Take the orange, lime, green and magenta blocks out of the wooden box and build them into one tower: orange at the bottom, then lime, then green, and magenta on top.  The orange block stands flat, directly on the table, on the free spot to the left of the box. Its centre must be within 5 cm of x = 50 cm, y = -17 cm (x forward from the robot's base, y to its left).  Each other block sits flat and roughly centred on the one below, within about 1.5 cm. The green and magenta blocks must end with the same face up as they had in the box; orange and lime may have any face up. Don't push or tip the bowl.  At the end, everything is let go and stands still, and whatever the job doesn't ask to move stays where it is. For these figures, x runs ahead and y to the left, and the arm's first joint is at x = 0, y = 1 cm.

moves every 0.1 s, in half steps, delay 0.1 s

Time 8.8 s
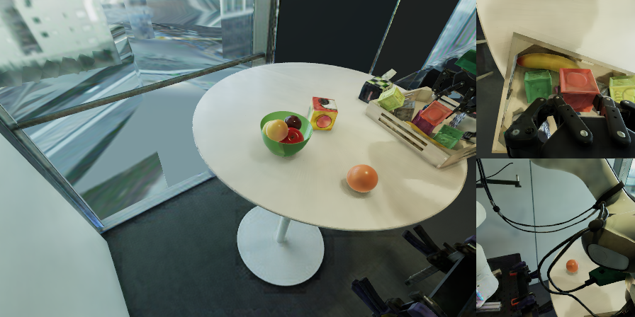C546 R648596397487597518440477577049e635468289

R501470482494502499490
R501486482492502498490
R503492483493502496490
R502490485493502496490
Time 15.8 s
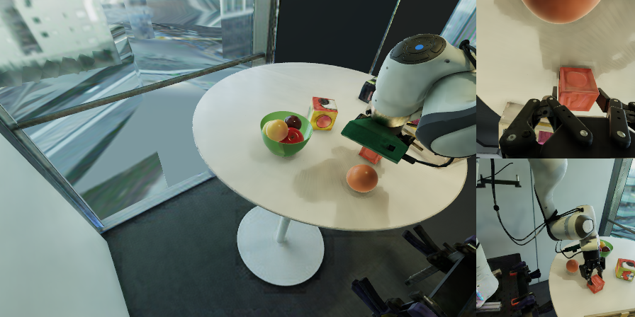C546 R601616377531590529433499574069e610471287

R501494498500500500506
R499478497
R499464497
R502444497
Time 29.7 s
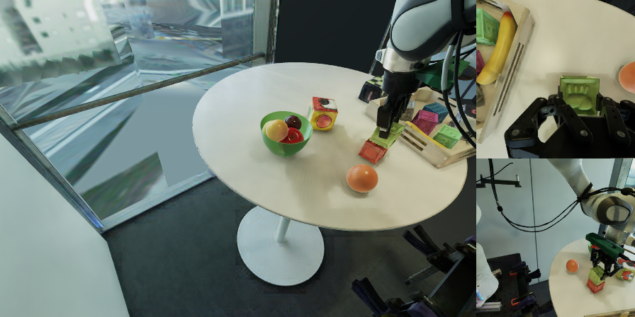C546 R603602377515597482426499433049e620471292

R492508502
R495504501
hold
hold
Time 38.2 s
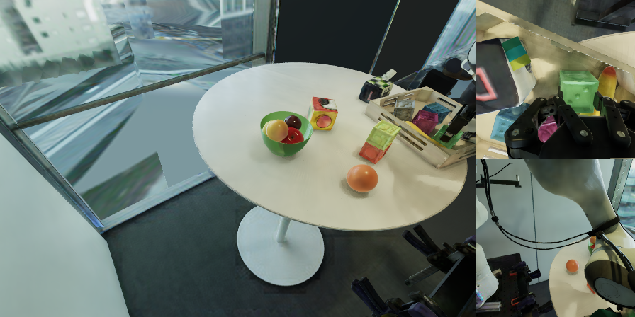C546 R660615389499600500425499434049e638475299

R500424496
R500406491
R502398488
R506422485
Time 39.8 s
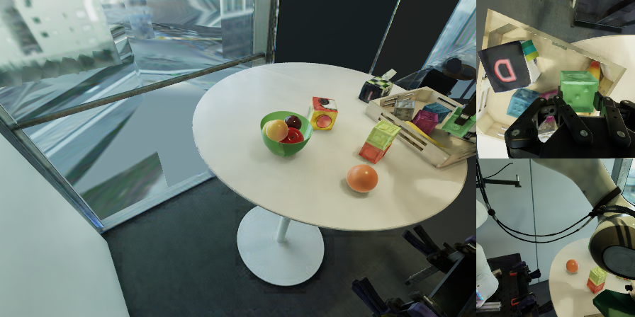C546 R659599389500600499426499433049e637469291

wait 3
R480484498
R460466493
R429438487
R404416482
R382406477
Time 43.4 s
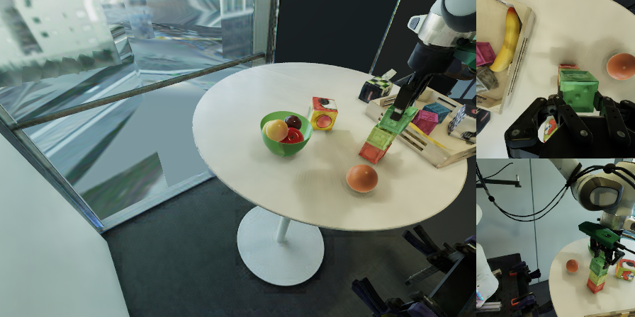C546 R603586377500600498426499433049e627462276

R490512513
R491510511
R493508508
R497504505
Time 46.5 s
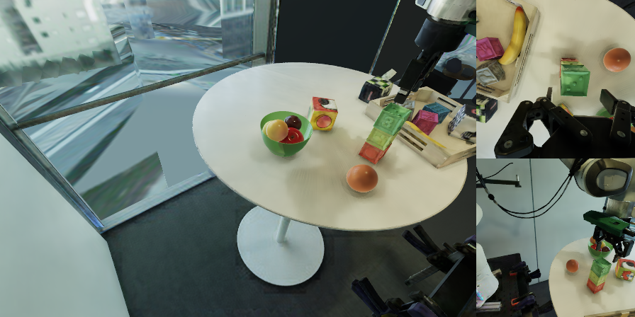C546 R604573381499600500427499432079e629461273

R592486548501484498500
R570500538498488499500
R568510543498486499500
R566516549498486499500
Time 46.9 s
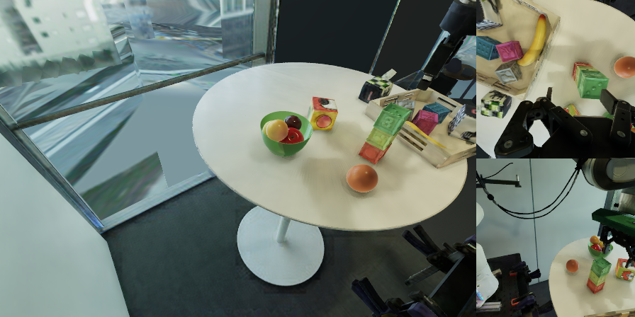C546 R615570385499600500430499428079e631461273

R574518556498484499500
R560516548498486499500
R564522550498486499489
R565526551500484500489
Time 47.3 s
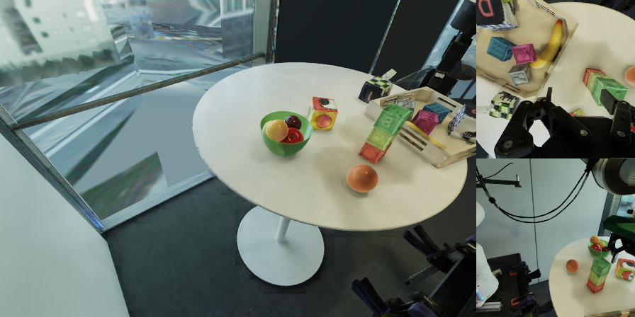C546 R625571391500600500435500424078e632463278

R574532556500484500491
R560528548500486500500
R559540550500486500500
R558550552500486500500
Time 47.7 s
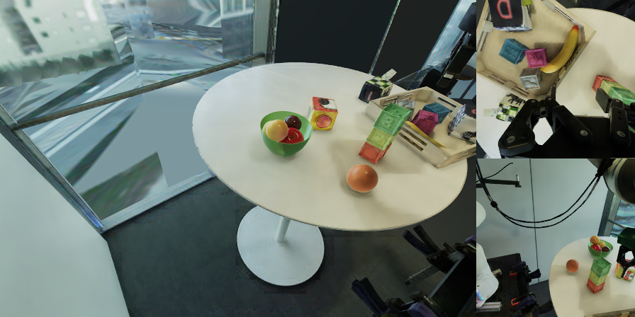C546 R636574397499600499440499420068e633466285

R563560554500484500500
R553552549503488499500
R552560550503488499500
R548570548504486498500
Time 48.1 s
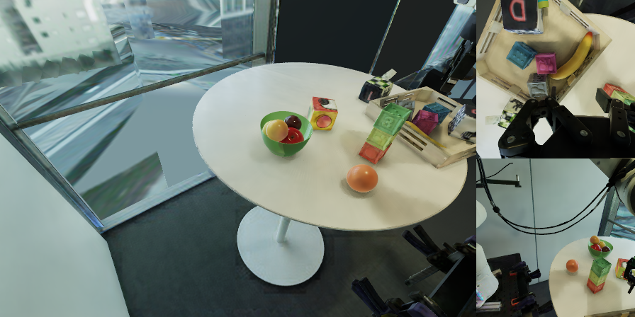C546 R643581401499600497444497417068e634470292

R548576548505484499500
R542568543505488499500
R536564539504490500500
R527558534503492499500
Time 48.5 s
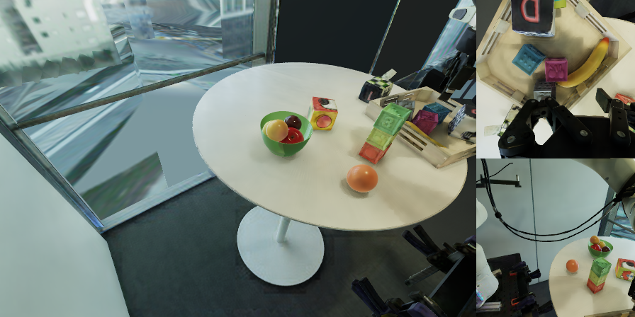C546 R649589405499600497448497415068e635473297

R520552530505492499500
R516546528505492499500
R513540526505492499500
R512534523505494499500
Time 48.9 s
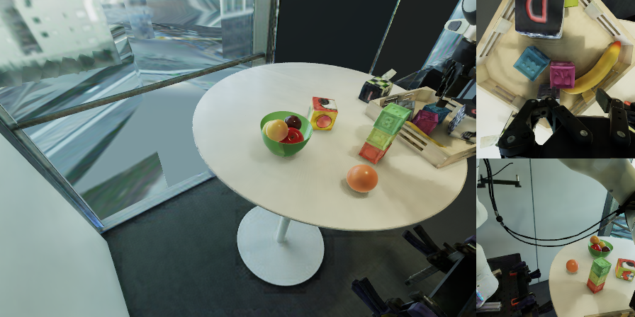C546 R651596406499600497450497413068e636477301

R512530523505494499500
R510528522504496500500
R510528522504496500500
R510528522504494500500
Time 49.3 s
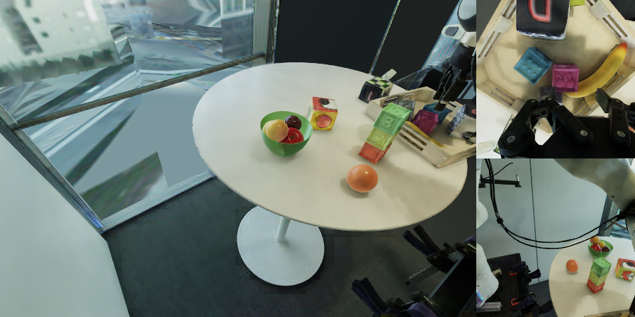C546 R652599407499600497451497413068e636478303

R509524521505494499500
R506520517505496499500
R504514516505496499500
R503512515504496500500
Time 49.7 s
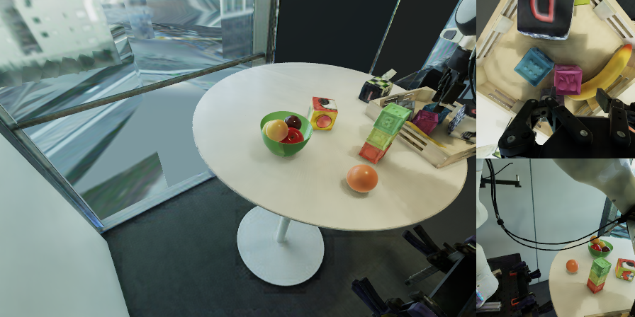C546 R653601408499600497452497413068e637480305

R503510515504496500500
R503510515504496500500
R504510514
R502508508
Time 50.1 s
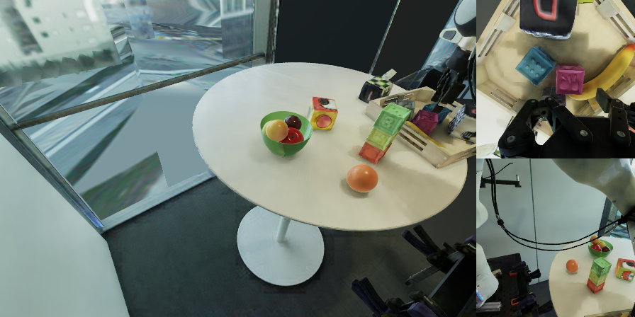C546 R653602409499600498452498412068e637480305

R501504505
hold
hold
hold
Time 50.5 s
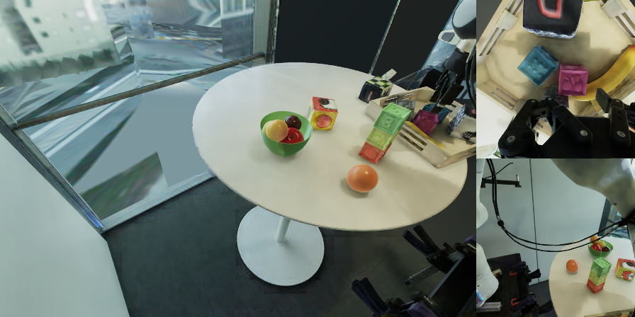C546 R654603410499600499453499412068e637481306

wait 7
R500516496500502500500
R500534496
R500560496
R500580496
R502580497
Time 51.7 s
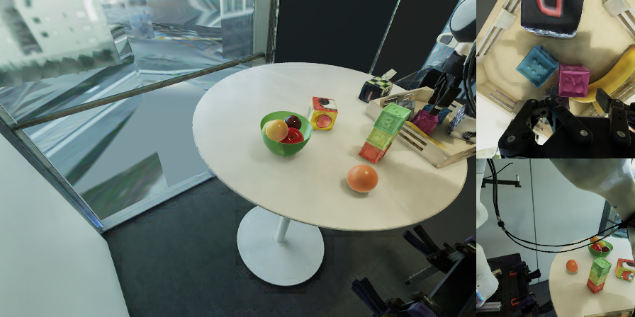C546 R654607410499600499453499412068e637483308

R501570498
R501548498
R500530500
R499514502
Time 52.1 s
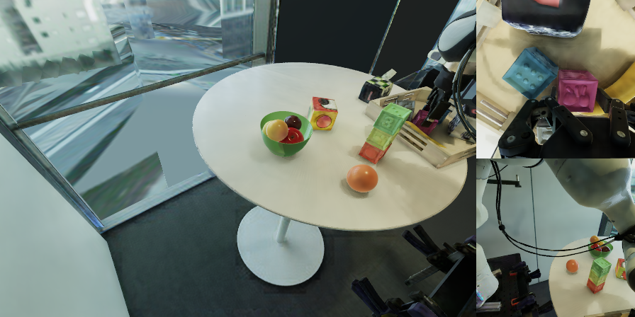C546 R654616409499600498452498412068e637486311

R501506503
hold
hold
R502502501503502499460
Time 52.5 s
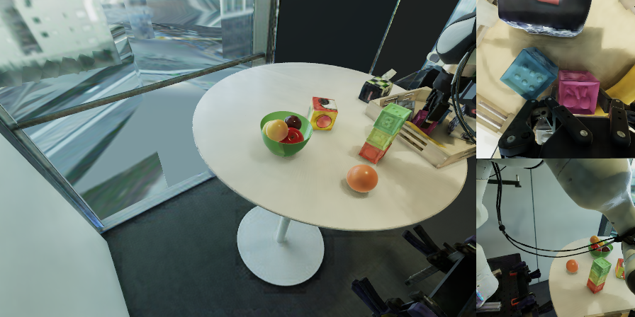C546 R654617409499600499452498412068e637487311

R500502500503502499460
R500502500501500498460
R499504497500500500460
R500504496500500500460
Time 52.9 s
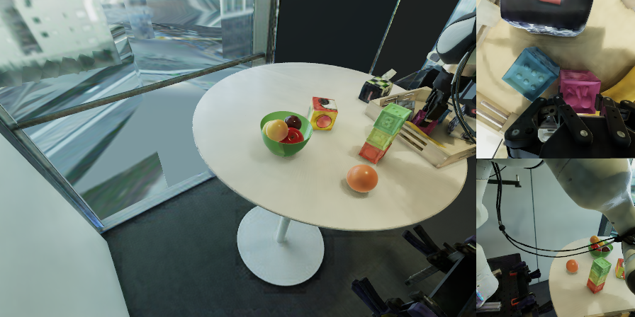C546 R654617410499600499452499412049e637487311

R500504496500500500460
R500502496500500500460
R500502496
R500490496
R500476496
R500452496
R500426496
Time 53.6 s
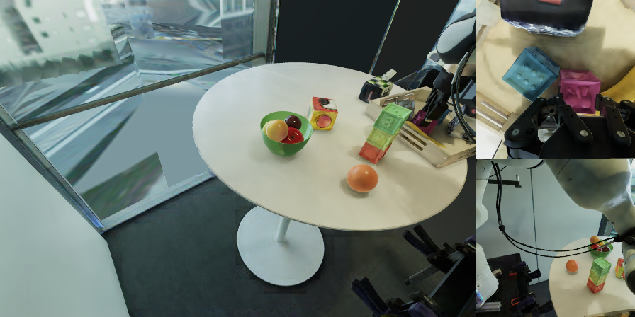C546 R654616410499600500452499412049e637486311

R499404495
R499390490
R502410485
R504438484
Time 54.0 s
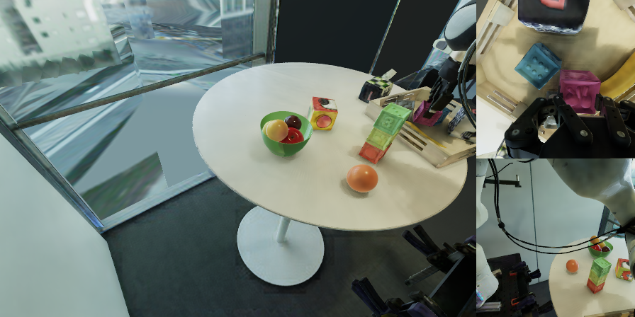C546 R653605412498600502452501412049e637483308

R505464482495500497490
R508482482493500496490
R507486483493500496490
R508484486493500496490
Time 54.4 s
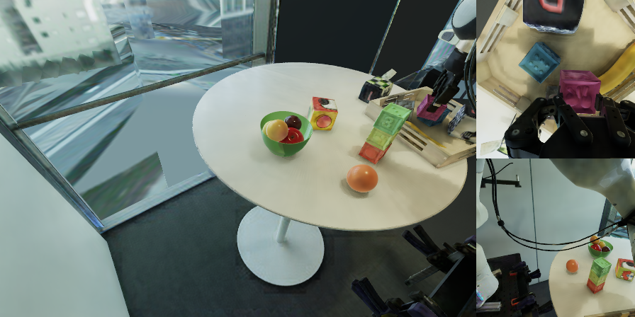C546 R653603411498600501452500412049e637481306

R508482491496500495490
R507482495
R503486499
R499494502
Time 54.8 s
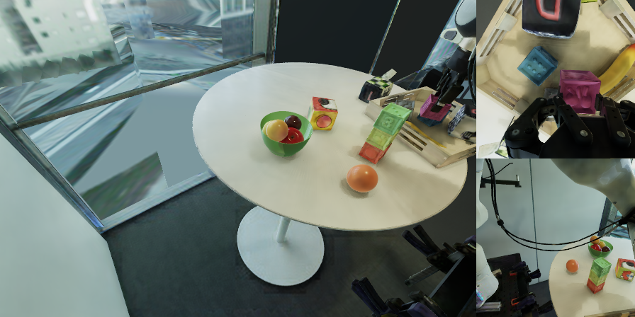C546 R654601410499600499453499412049e637480305

hold
R499504502
R501506503
R502506501
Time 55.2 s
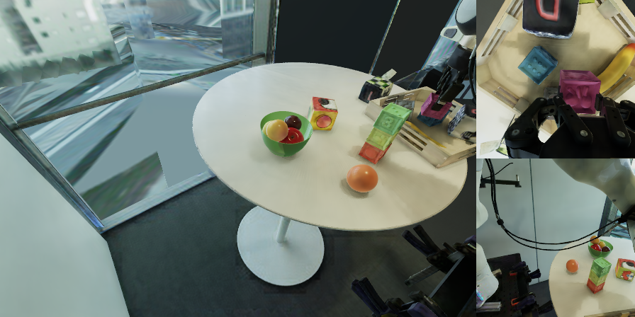C546 R653600409500600499452499412049e637480305

R502506501
R502506501
R501506503
R499506502
R501504503
hold
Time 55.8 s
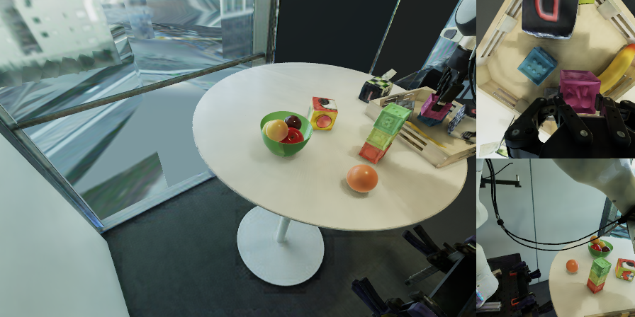C546 R654601409500600499452499412049e637480305

hold
R500498504
R500498504
R486476497502502501490
R474454490502506501490
R454420476502510501490
R437390462500514500490
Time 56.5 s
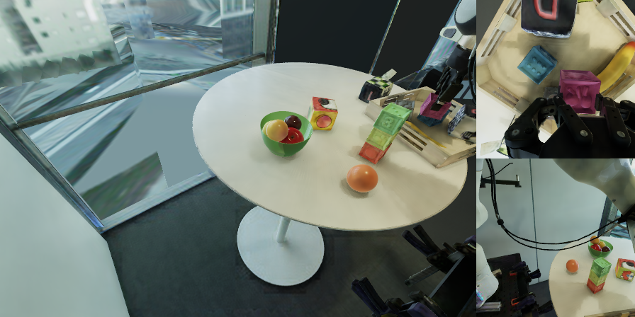C546 R652599410500600500450499413049e636479304

R423368442498518499490
R416360429497520501490
R407366417499522502490
R404378411499522502490
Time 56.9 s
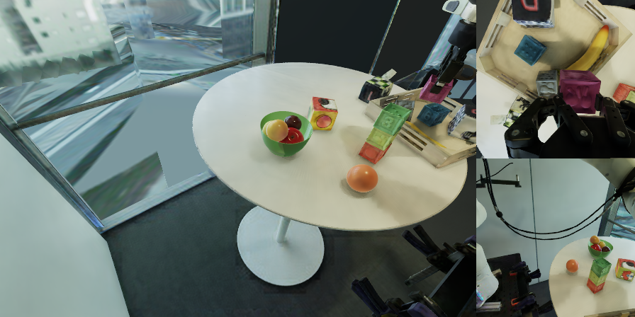C546 R639580406500600500442500419049e633471293

R408410411497520501490
R413436414497518501490
R418456418497516501490
R441476434497512501490
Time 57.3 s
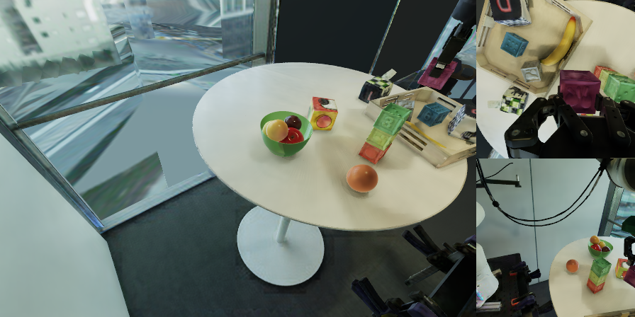C546 R627568398500600500435500424049e631465283

R440484436498510499490
R435488436498510499490
R426488432498512499490
R440490440498508499490
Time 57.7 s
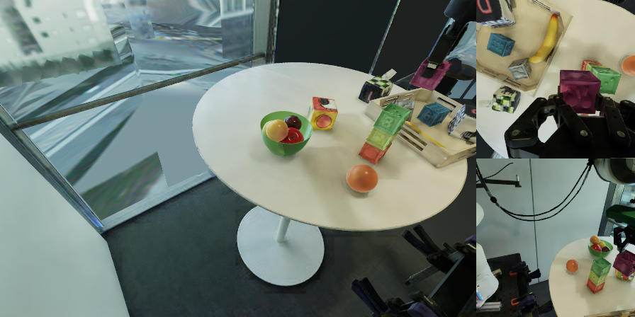C546 R617566392500600500430500428049e630463277

R438494439500508500490
R440498440500508500490
R443502442500508500490
R452516452
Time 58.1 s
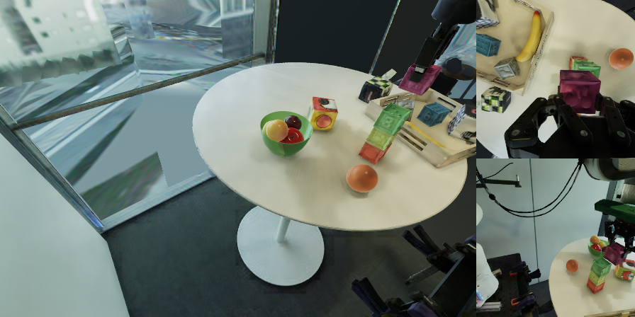C546 R607565385500600499427499432049e629461273

R464528461
R476534470
R488526477
R494524483
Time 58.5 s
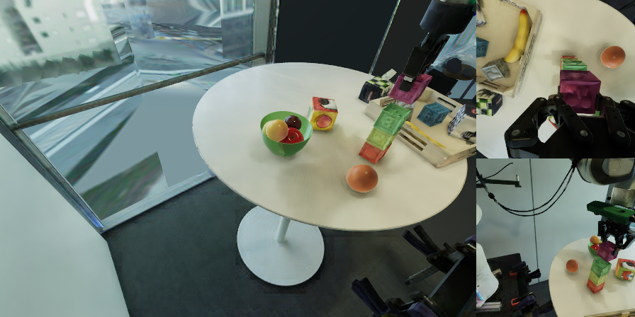C546 R601570380500600499426499433049e629461272

R497522489
R498522492
R497520494
R497520494
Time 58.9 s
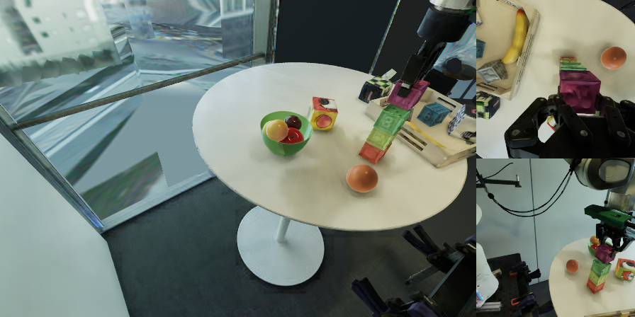C546 R601572380500600499426499433049e629461272

R496522495
R496522495
R496520495
R496518495
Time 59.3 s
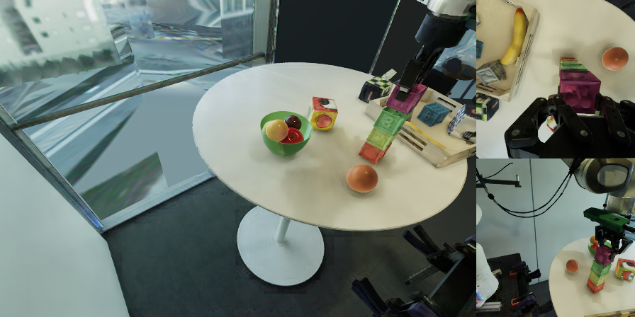C546 R601574380500600499426499433049e628461272

R496512495
R496508495
R495506497
R495504497
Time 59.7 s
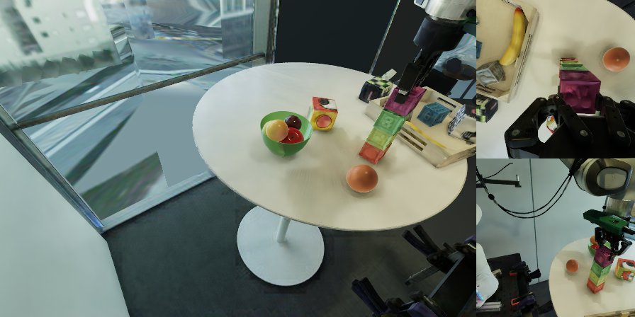C546 R601576380500600499426499433049e628461273

R496504495
R498502496
hold
hold
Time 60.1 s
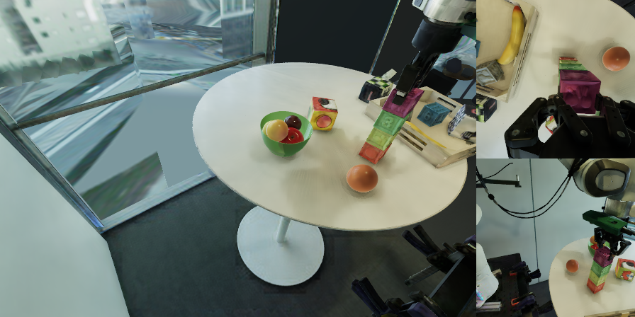C546 R600576379500600500426500433049e628461273

hold
R503498499
R503498499
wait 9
R500500500500498500530
R500500500500498500530
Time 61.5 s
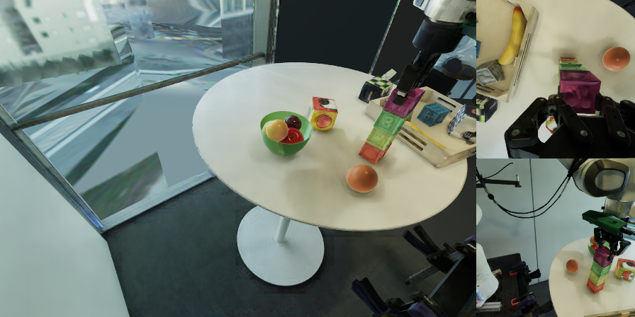C546 R601576379500600500426500433049e628461272

R500500500499500502530
R500502500499500502523
R500498500499500502514
R498496499499498502506
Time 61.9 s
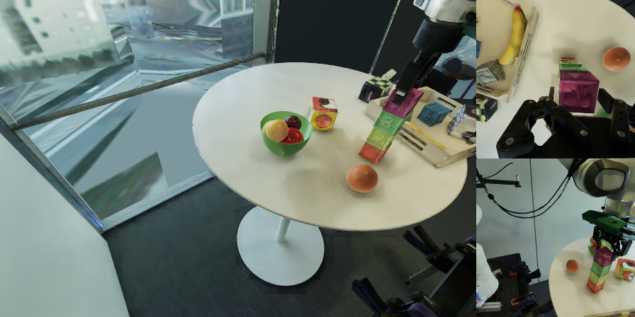C546 R601576379500600500426500433076e628461272

R498482499
R498466499
R498446499
R498430496
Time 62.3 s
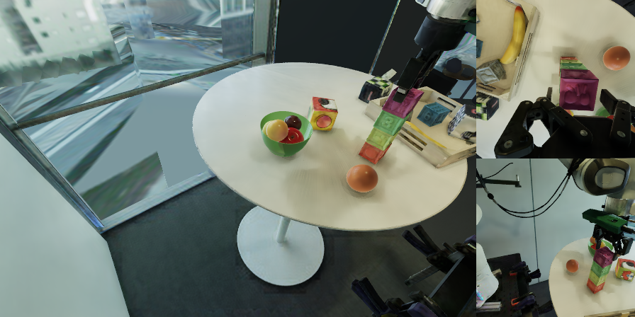C546 R601574379500600501426500433079e629461271

R505412491
R510400487
R521400475
R530402467
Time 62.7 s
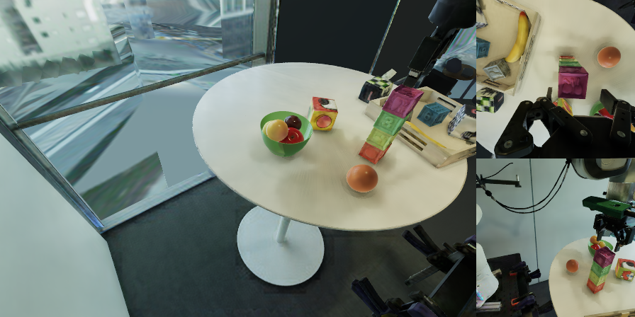C546 R602563378499600501425500433079e631459266

R534418464
R534430464
R526456475
R515478486
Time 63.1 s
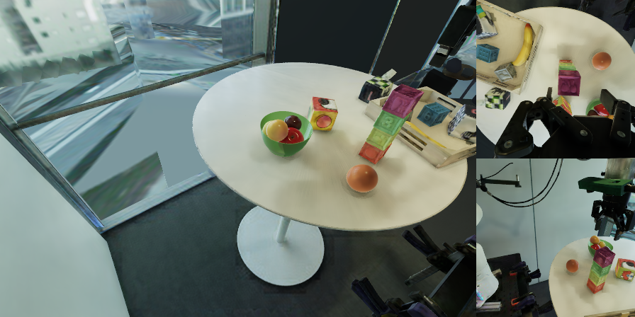C546 R606550373499600502425500434079e633458258

R508496493496496500500
R505504496494496499500
R505506496494496499500
R504504498494496499500
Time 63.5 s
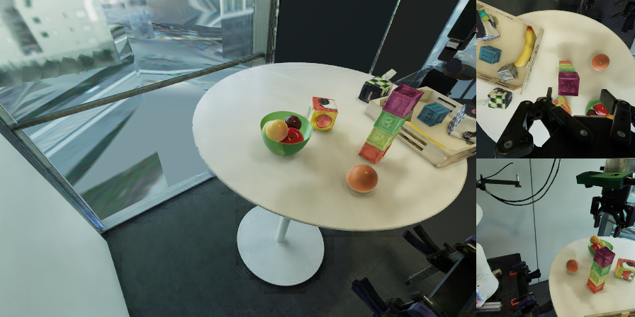C546 R607548372499600502425500434079e634458256

R503504499
hold
R497500505
R494498506
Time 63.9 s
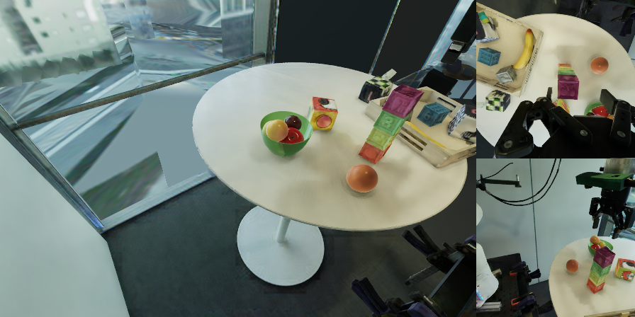C546 R608549371500600499426499433079e634458256

R494496506
R494496506
R498498503
hold
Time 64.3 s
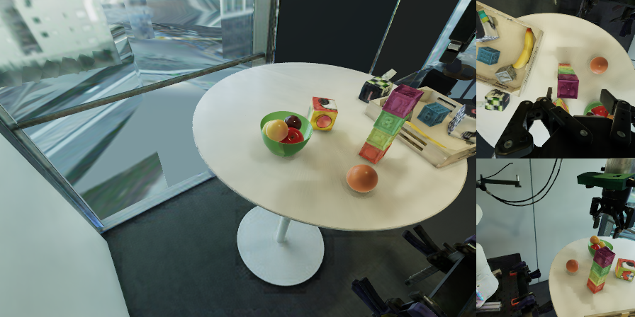C546 R607549372500600499426499432079e634458257

hold
hold
hold
hold
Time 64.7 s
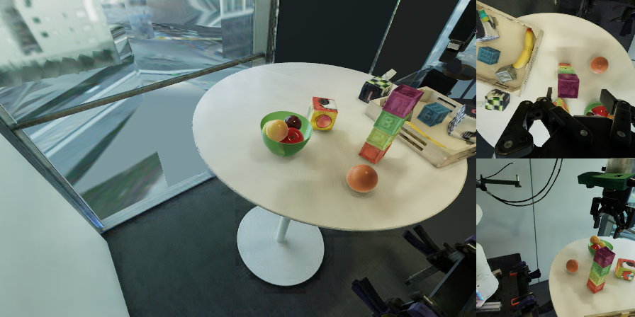C546 R607549372500600499426499432079e634458257

hold
hold
hold
hold
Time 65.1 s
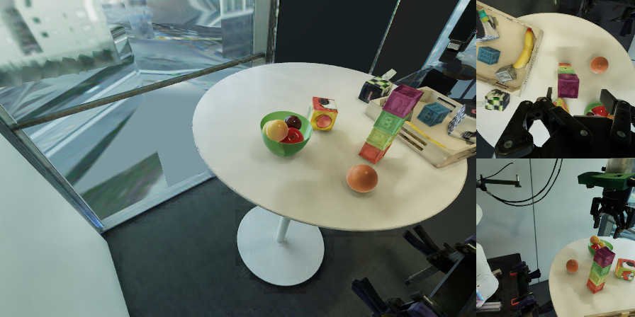C546 R607549372500600499426499432079e634458257

hold
hold
hold
hold
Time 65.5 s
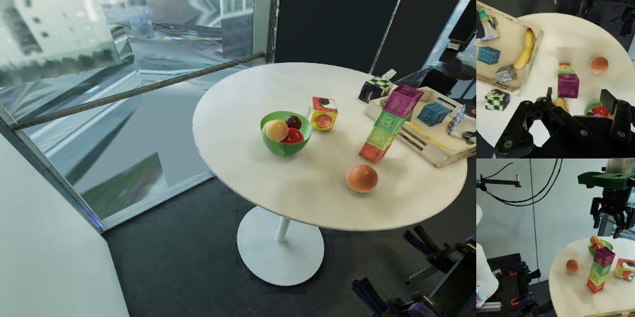C546 R607549372500600499426499432079e634458257

done
